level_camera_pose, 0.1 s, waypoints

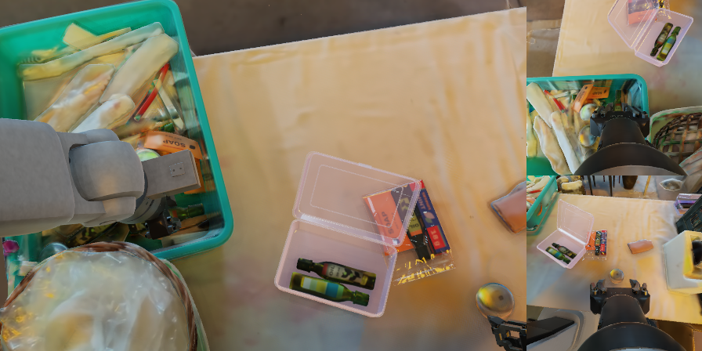R 349 921 170, -11 90 42, 96 0 27, 73. L -132 939 318, 14 97 19, 25 15 -96, 28. Camera 975, 0 93 38, 100 0 0
R587730292489590542596500527073 L467735329514597519525515404028

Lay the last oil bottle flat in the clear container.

R587730293489590542596500527074 L467735329514597520525516405000
